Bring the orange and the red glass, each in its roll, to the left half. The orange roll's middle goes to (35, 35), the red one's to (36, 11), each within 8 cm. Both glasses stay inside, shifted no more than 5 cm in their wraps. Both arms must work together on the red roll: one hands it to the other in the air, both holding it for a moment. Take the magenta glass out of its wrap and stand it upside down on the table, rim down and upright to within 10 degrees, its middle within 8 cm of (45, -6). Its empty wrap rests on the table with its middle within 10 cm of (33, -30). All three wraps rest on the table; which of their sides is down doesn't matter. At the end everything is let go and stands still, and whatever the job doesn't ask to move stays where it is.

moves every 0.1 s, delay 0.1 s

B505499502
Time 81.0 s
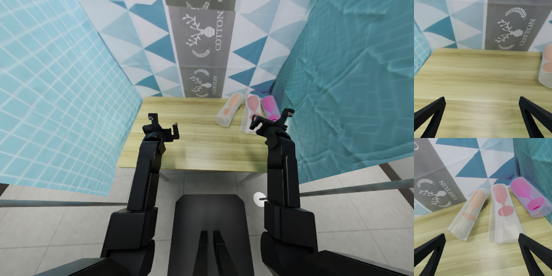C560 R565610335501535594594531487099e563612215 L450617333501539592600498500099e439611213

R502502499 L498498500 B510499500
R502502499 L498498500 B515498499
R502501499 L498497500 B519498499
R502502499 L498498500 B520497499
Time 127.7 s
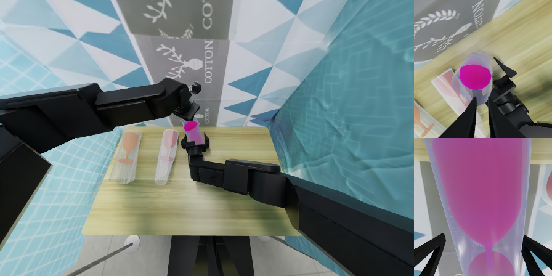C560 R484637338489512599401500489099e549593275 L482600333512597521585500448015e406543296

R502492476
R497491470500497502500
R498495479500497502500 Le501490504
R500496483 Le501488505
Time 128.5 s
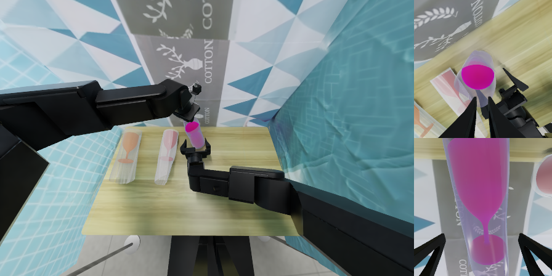C560 R485634327491512599400501491099e552596271 L482601332512597520585500448015e407540297

R500496488
R500497487 Le501491503
R500497487 Le501491503
R500497488
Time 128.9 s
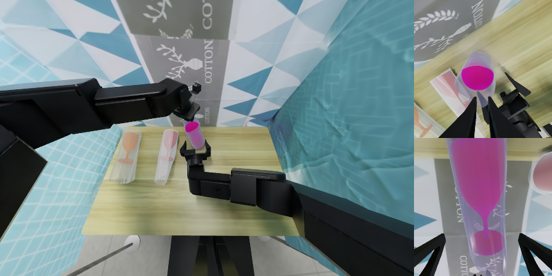C560 R485633324491512599400500491099e553597270 L482600333513597521586500448015e407539297

R500498492
R500499494
R500499495
R500499495
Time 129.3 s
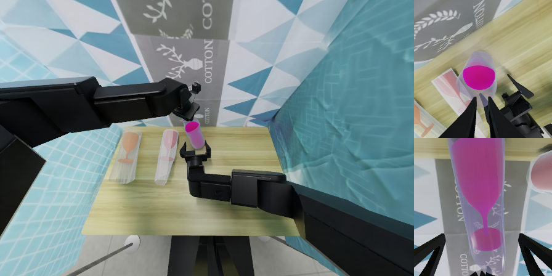C560 R485632323491512599400500491099e553597269 L482600333512597521586500449015e407538297

R500499495
R500499495
R500500497
hold
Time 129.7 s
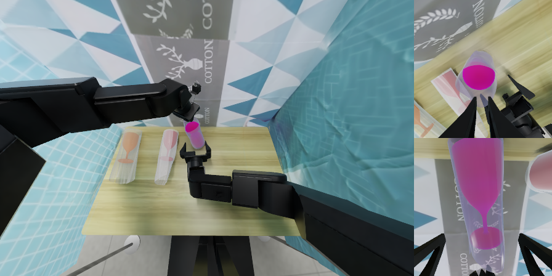C560 R485632322490512599401500490099e554598268 L482600333512597521586500448015e407538297

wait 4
R514499492501505503500 L499509505499504500500
R527497485503510507500 L498519510499508500500
R529502484500511507500 L493522512499504501500
R529500487500511507500 L494526510
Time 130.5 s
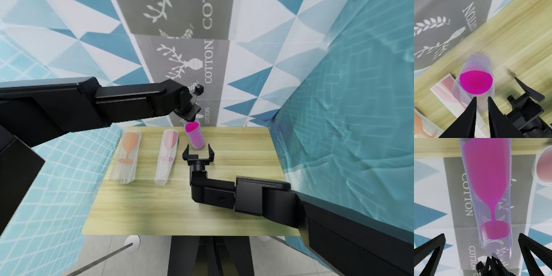C560 R491632317496509600400495497099e557601262 L483602335516597520580500440015e407538297

R530494488503512509500 L500531504
R527497489502510508500 L503529501
R528501486501510507500 L506527500
R531496487503512509500 L509526502
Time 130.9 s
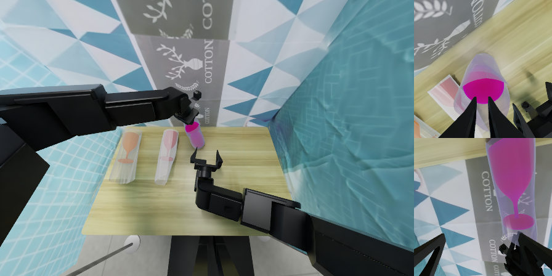C560 R502631311509505599402485510099e563605249 L482611337514597519581499442015e408542297

R528498488501511508500 L507525501
R528500486501511507500 L504522500
R531496487503512508500 L503517501
R528500488501511507500 L502514499
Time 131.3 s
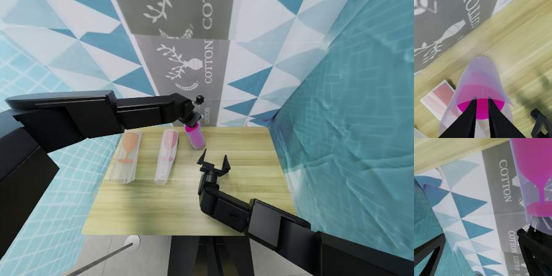C560 R512629306523502597406473523099e566608237 L483618338515597519581499442015e411545298

R529500487501511507500 L503515498499501501507
R532497486503512509500 L504515499499501501507
R529498487502511508500 L504514498499500501505e506513498
R530500486501511507500 L501513497e503513497
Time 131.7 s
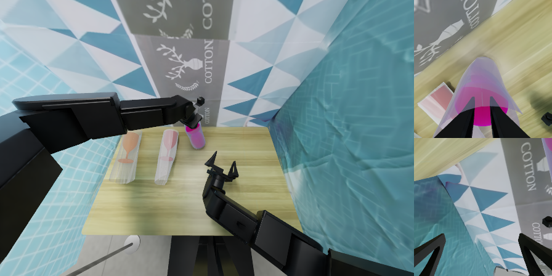C560 R524629300537502593414462535099e569608225 L484620339515597520581500441020e412547298

R532497486503512508500 L500512495
R528498487502510507500 L500509497
R529499486501511507500 L501503498499500500519
R532497486503513508500 L502499498499500500519
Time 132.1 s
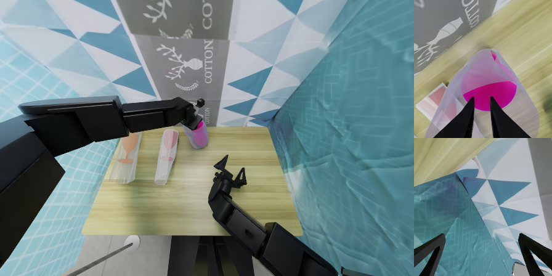C560 R536628294551504586426452546099e572607213 L484622338514597520581500441029e412549297

R528498487502511507500e497495469 L502497498499500500511
R528499486501510507500e495494467 L502496499500500500522
R533498483503513509500 L501495501500500500521
R525498486502511508500 L503495500500501499512
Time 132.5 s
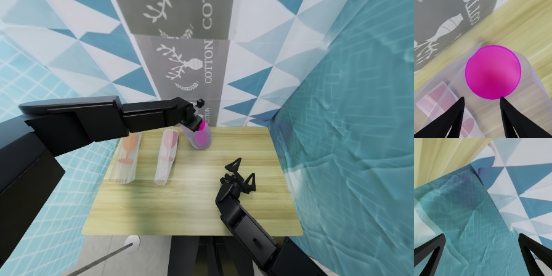C560 R547628289561506579436444553099e573605204 L483622338513597519581500442052e412549297

R526497486502511507500 L503495501501501499521
R530496485504513509500e490491471 L503495501501500499519
R527497485502511507500e488492472 L504496501501500499511
R526499483502512507500 L504496501
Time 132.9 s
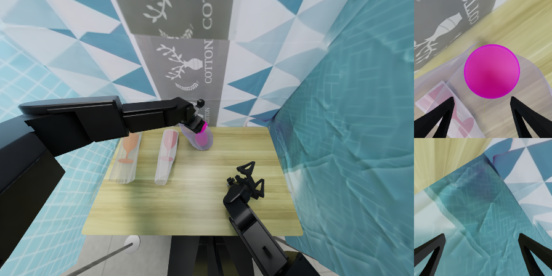C560 R558627283571510570451436559099e573602194 L484622337513597518581500442076e412549297

R529497484504513509500 L503496501
R528497486502512507500 L502497501
R527497485502511507500 L502487500500500500495
R529497484504512509500e488491479 L501476499500500500495
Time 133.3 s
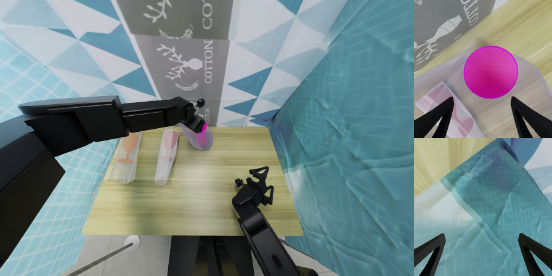C560 R569626277579516559467430563099e571599186 L484621337513597518581500442076e412548297

R527496485503511507500e487491481 L502473501501501499492
R513498490501507503500 L500472500501501499492
R503499499 L495475497500500500492
L496476499501500500492
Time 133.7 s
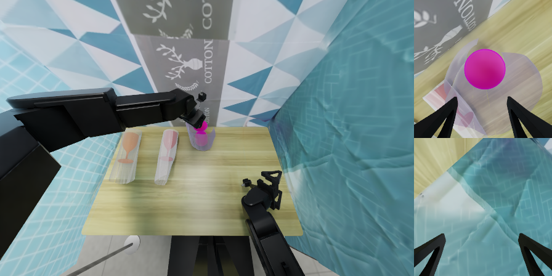C560 R577625273584519551478426563099e569597180 L485610337514597519580500441064e411544298

L496480499501500500492
L495484497500500500492
L493487498500499500492
L493489499500499500492
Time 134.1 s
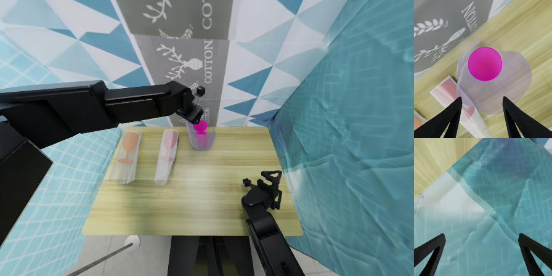C560 R576625273584519551478426563099e569597180 L484604336514597519580500440053e409540298

L495491499500500500492
L495491500500500500492
L495491500500499500492
L495491500500499500492
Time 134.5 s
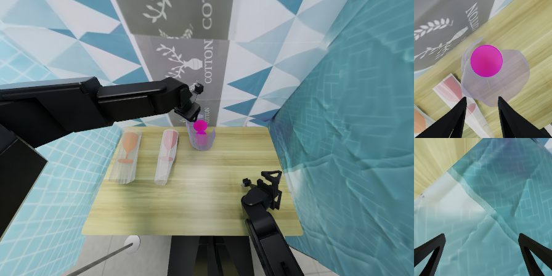C560 R576625273584520551479426563099e569597180 L483601335514597519580500441040e407539297

L496492499500500500492
L496495500500500500492
L497497501500499500492
L497499501500499500495
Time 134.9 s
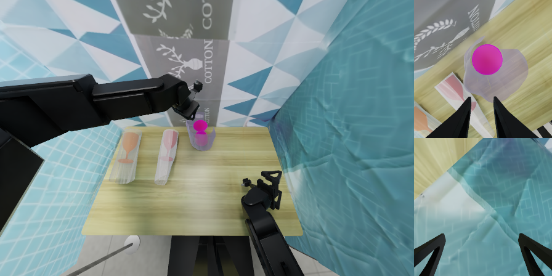C560 R576625273584520551479426563099e568597180 L482599335514597519580500441028e406537297

L498499500
L498499500
L498499500
L498499501
hold
